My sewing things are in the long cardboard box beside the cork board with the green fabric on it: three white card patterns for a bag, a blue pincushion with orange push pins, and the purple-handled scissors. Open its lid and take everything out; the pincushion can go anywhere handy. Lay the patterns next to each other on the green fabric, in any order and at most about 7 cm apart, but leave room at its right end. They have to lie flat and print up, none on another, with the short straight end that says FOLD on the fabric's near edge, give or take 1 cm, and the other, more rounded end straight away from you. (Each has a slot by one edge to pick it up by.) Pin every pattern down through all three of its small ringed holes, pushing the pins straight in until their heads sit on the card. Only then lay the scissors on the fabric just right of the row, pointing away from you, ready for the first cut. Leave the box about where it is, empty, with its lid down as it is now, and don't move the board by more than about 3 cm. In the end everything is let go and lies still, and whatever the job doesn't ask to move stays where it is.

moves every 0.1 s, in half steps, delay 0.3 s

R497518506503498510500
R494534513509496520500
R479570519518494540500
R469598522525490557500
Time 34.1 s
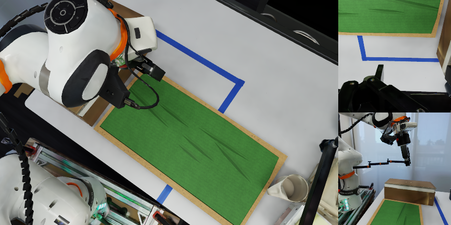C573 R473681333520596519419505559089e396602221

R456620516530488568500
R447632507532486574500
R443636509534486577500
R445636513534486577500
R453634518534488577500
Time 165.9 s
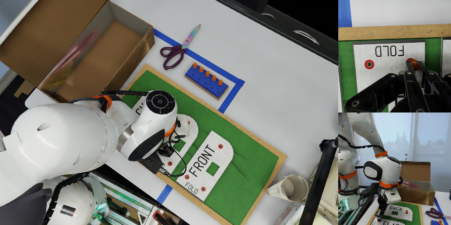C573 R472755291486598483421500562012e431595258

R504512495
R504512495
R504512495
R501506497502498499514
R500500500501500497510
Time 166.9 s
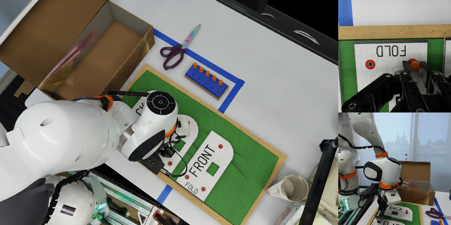C573 R473756290487598482420500560022e431596258

R555430618
R569456647
R574480663
R580500666491496500500
R585512666488496500500
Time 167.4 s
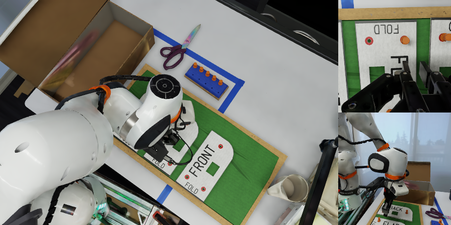C573 R477744302487598486421498561022e429595253

R587518665488496500500
R587518667488496500500
R587518667489496501500
R587516669492496502500
R579522651492498502500
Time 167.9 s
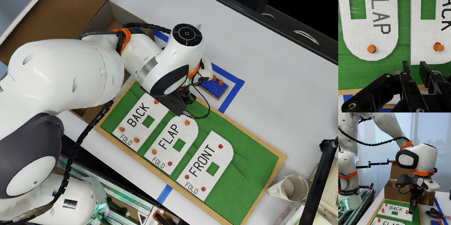C573 R490741333488598488421498562022e432600278

R573530633493498504500
R557540596493498504500
R544546569496500505500
R528544542
R516536523
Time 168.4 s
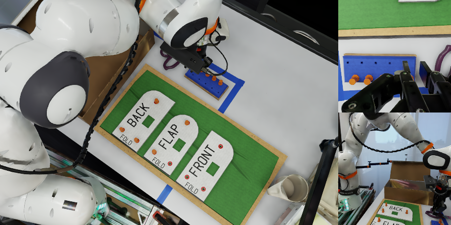C573 R503742361489598485420500561022e436613300

R507522512
R501512506
R498504504
R497502502
R497502502
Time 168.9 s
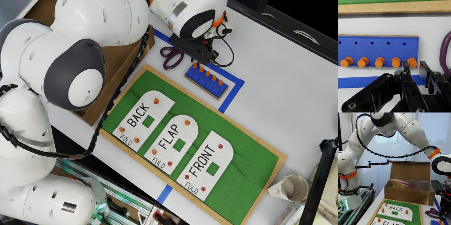C573 R508748368489598484420501561022e439621308

R497504502
R498504501
R498504501
hold
hold
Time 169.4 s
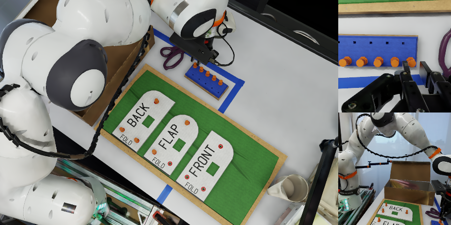C573 R508748368488598484421500561022e440622309

hold
hold
hold
hold
R503508501
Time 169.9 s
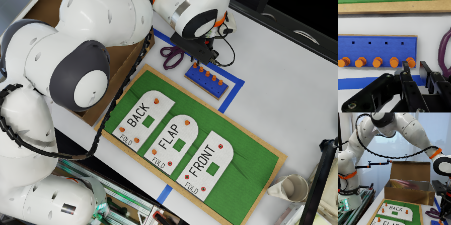C573 R508748368487598484421499561022e441622309

R504514502
R504520502
R504524502
R505524502
R505524502
R506520503
R506518503
R507512505
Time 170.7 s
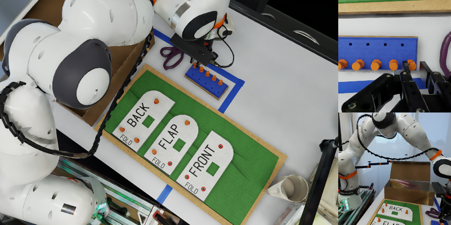C573 R507752368486597483421499561022e441624310

R507508505
R508506507
R508504507
R508504507
R510506506
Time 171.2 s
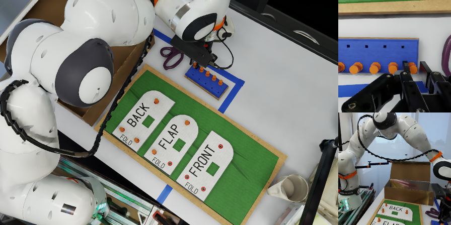C573 R507754367485597482421499561022e441625311

R506506503
R504504500
hold
hold
hold
R496500498
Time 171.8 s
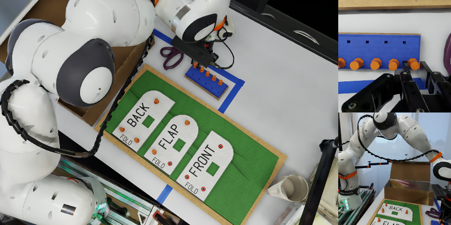C573 R508754368487598484421500561022e442625311

R496500498
R496500498
hold
hold
hold
R497496499
R497496499
R497496499
R497496499
R497496499
R497496499
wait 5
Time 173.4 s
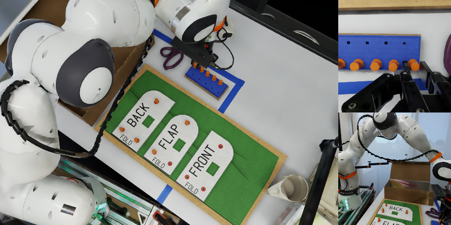C573 R508754368487598484421499561022e442625311

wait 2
R503502501499500498479
R503504501499500498479
R500486496499500498482
R498470492499500498489
R495444482499500498489
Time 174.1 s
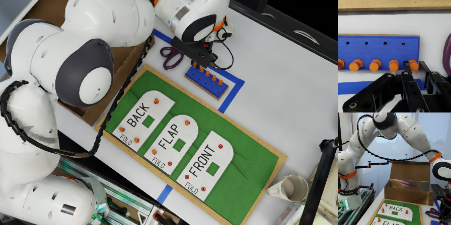C573 R508754368487598484421499561015e441624310

R493420472497500499489
R483424425
R471434381
R458458337
R450474315
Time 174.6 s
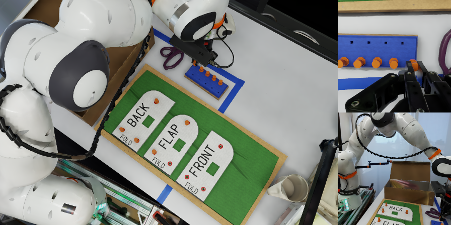C573 R508748368488598485420499560012e440621307

R444484304
R440488302
R438488305
R438484310
R438482314507498501490
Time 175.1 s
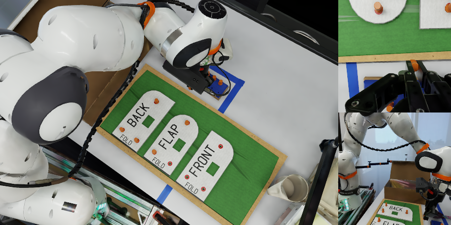C573 R502743339487597482421501561012e436607291

R441482319507500501490
R447482330509502500490
R452482339508504498490
R467500376508506498490
R479518411507506496490
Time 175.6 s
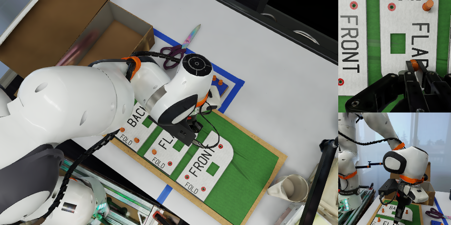C573 R493744303486597480419501559012e433597266

R494534448506506494490
R506544469502504495490
R513538479
R519532480
R521520484
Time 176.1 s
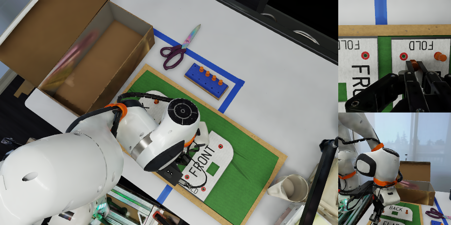C573 R484747283486598485420498560012e429595247

R524510489
R525504491
R524500493
R524498493
R524498493
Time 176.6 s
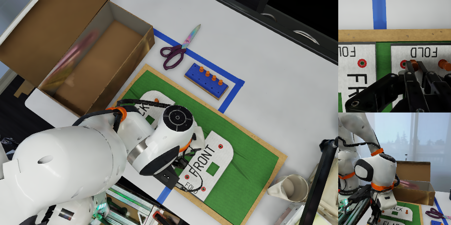C573 R483752281487598484420499560012e431595252

R524498493
R524498493
R520500495
R515500498
R506500499
hold
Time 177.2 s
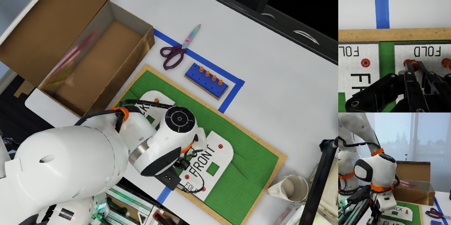C573 R485752281487598485420499561012e432595253

hold
hold
hold
hold
hold
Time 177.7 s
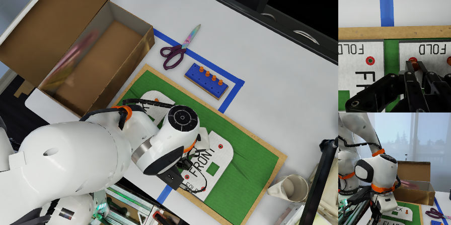C573 R486752281488598483420500561012e432596254

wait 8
R497500502
R496502500
R496504500
R497508502
R498512501
R499518503
R501524502
R505528502
R509534500
R511536499
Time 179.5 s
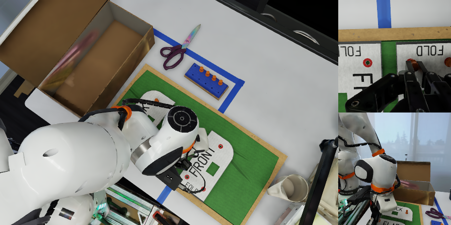C573 R485752281486598484421499561012e433596255

R513530499
R513524499497496495490
R513518499497496495490
R513514499
R513514499
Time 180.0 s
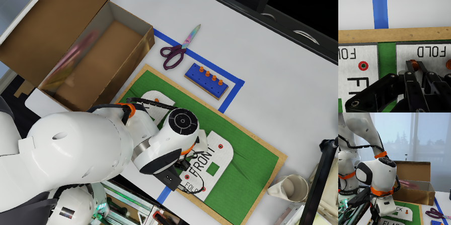C573 R484755281485598485421498562012e434596259

R513514499
R513514499
R512514500
R513518499
R512522500
R512522500
R512522500
R511522499497498495490
R511522499497498495490
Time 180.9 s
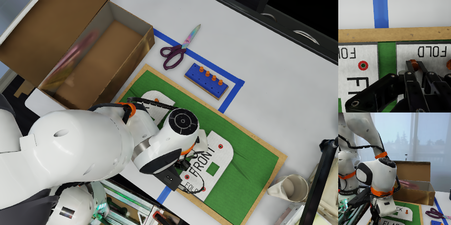C573 R484756281485598485421497561012e434596260

R511522499495498496490
R512522498495498496490
R512522498494498494490
R511522499494498494490
R506510499494496494514
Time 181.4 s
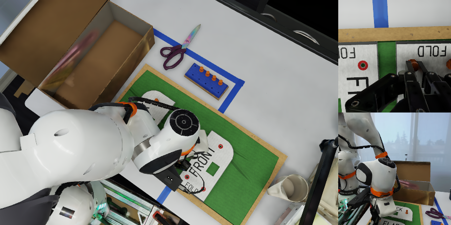C573 R484756281485598486421497561012e434596260

R499498498494496494510
R495480498494498494510
R491462496
R497436520
R508416542
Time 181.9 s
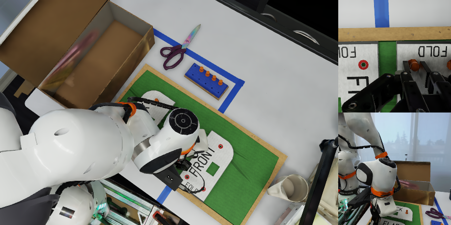C573 R485756281485598485420497561021e434596260

R531424588
R551440627
R561464656
R567486671494500501500
R573504673488496500500
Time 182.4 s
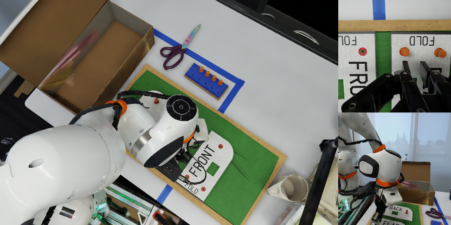C573 R486746288487598485420499560022e431595252

R579516671486496499500
R582522669486496499500
R583522671488496500500
R582522672489496501500
R581522675491496500500
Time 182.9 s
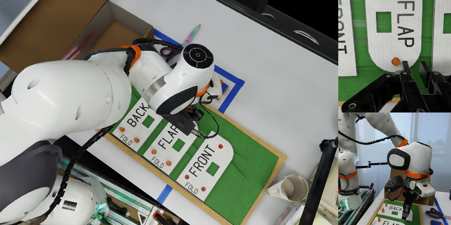C573 R495740320487598488421497562022e433598271

R574528658492498502500
R569536642492498502500
R555548605493500504500
R543556577493500504500
R528554546495500503500
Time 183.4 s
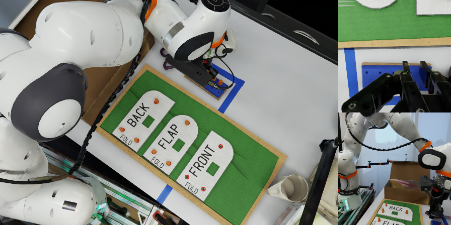C573 R507740351488598486420499561022e436610296

R518548527495500503500
R509534516
R503524510
R501516506
R500514504
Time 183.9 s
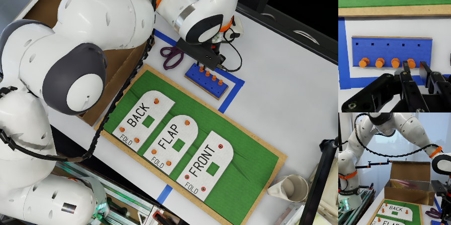C573 R513746363489598484420501560022e440620307

R500514504
R499516503
R500516504
R502512503
R501508502
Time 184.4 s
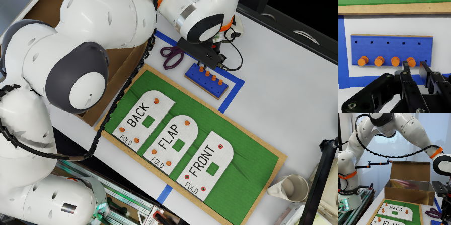C573 R513747364488598484420500560022e441621308

hold
hold
R498496501
R499496498
R499496498
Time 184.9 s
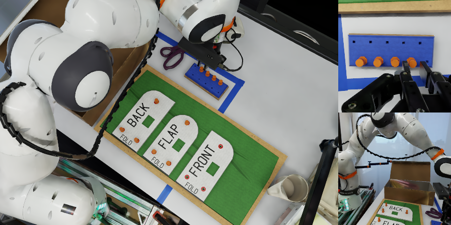C573 R514749364487598483420500560022e442623309

hold
hold
hold
hold
hold
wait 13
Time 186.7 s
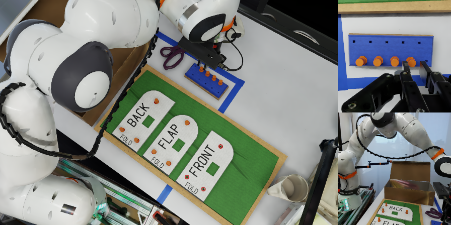C573 R514748364487598483420500560022e442623309

hold
R501508502
R502516503
R502522503
R503526505
R504532507
R506534510
R506536510
R509534511
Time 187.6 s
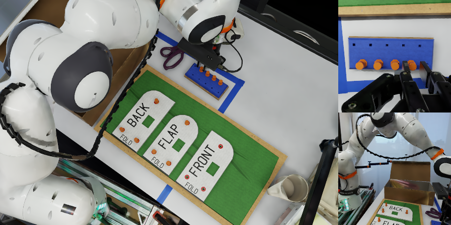C573 R513749363486598483420500560022e442623309

R509528511
R510524513
R510520513
R510518513
R510518513
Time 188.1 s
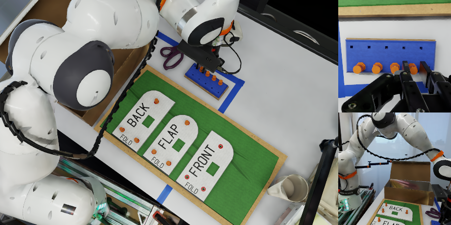C573 R512752362486597482420500560022e442624310

R510518513
R509516511
R507512508
R506506506
R506500506
R503498505
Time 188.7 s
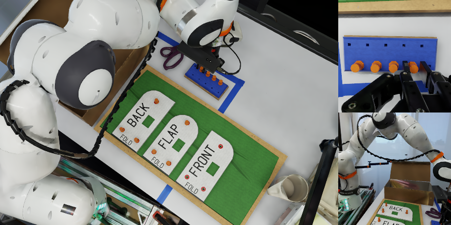C573 R513754363487598483420500560022e443625310

R502496503
hold
hold
hold
hold
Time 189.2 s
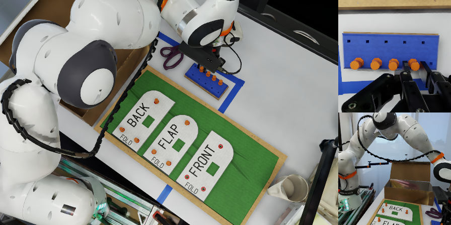C573 R514754364488598484420500560022e443626311

hold
hold
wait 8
R500500500500500500479
R500500500500500500479
R498484497500500500482
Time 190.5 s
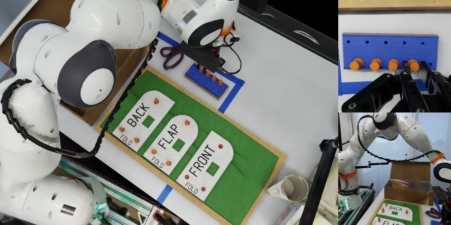C573 R513754364487598483420500560022e443626311

R494470494500500500489
R497446486500500500489
R501422477500502500489
R512420436
R521428396
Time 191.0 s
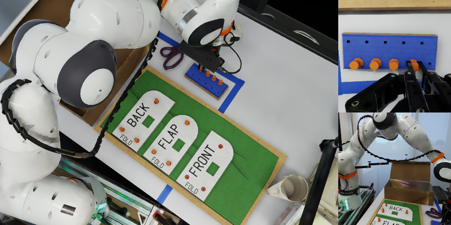C573 R513753364487598483420499560012e443625310

R524452351
R522474324
R521486311
R521492311
R519494315502496496490
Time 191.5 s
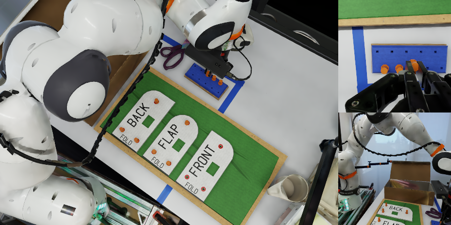C573 R519743352486598483421499562012e443618303

R516494318504496495490
R517496332504496495490
R517496343504496495490
R513514380504496495490
R509532414504496495490
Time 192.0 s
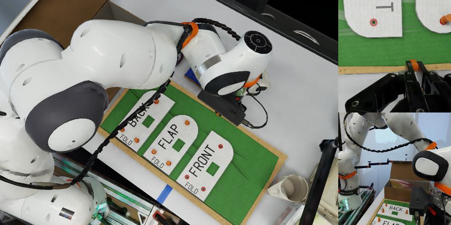C573 R527742317485597482422499562012e445610292

R498544453503496494490
R494552478503496494490e515506498
R493546495502496495490e514508504
R493540499
R497526499
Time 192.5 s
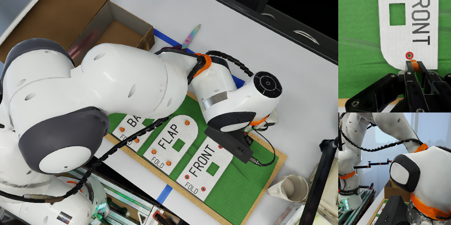C573 R530746296485597482421499562012e448608286

R500516500504498495490
R500508500504500495490
R502506499504500495490
R502504499504500495490
R501504502504500495490
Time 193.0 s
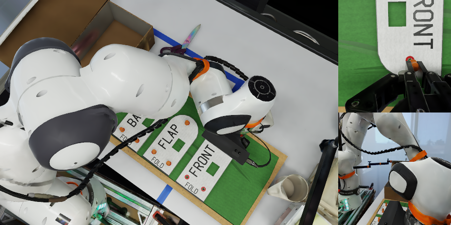C573 R528751296485597482421499561012e450610287

R498504501
R496502500
R496500500
R497496502
R498494501
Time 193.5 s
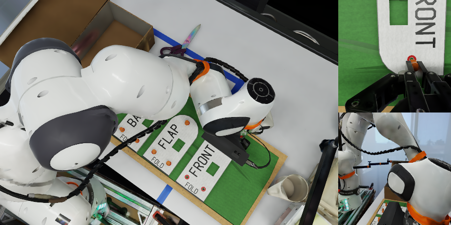C573 R529752296486598483421500561012e450610287

R498494501
R498494501
hold
hold
hold
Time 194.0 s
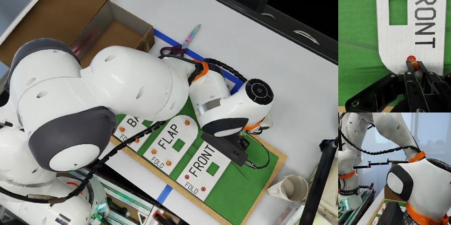C573 R529752296487598484421500561012e450610286

hold
hold
R500502496
R501504493
R501504493
R502504495
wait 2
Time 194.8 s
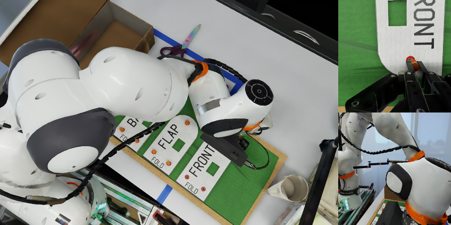C573 R528751296487598484421499561012e449609286

hold
R503502501
hold
R503506501
R503510501
R503516501
R503520501
R503524498
R503528498
R503528498
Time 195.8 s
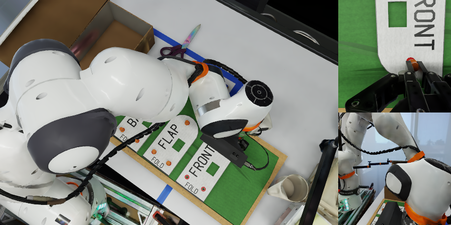C573 R528752295486598484421499561012e450609286

R504530500
R504522500
R504518500
R504514500
R504512500
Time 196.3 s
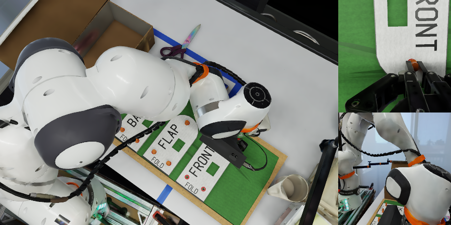C573 R528755295487598484421499561012e451611287

R504512500
R504512500
R504512500
R504512500
R502506499497500499514
R499500498497500499510
R495484498497500499510
R491466496
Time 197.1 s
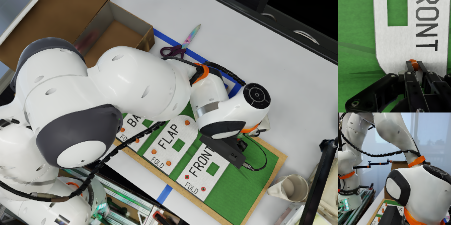C573 R528756295487598484421499561012e451611288

R491440512
R488416527
R480418574
R477428614
R474450646
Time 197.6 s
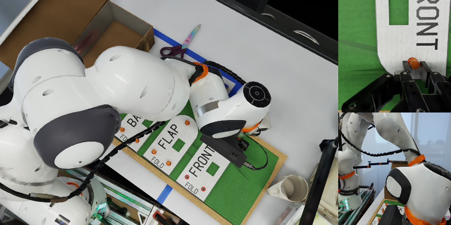C573 R529755296487598484420500560022e451611287

R473470660494502501500
R475486666494502501500
R479496666492504502500
R484502663492504502500
R489504663492504502500
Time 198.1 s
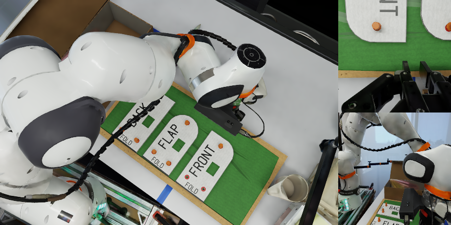C573 R524743319488598486419498559022e444608288

R493512642492504502500
R497518624491506500500
R499528588491506500500
R501534562491506500500e518550545
R500530537492504502500e516538532
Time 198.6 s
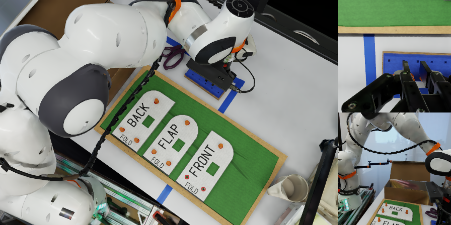C573 R520743349488598487419498559022e444615299

R500522521492504502500
R502510508494504501500
R502502503494506501500
R501498502495506503500
R499496503495504503500
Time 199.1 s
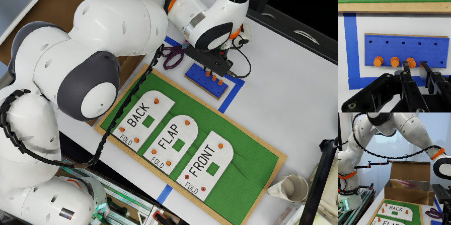C573 R519748360488598485419499559022e446621305

R499498503495504503500
R497498502495504503500
hold
hold
hold
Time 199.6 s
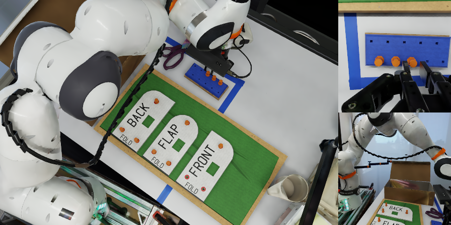C573 R519748360487598485420499559022e446622306

hold
hold
hold
hold
R502506499
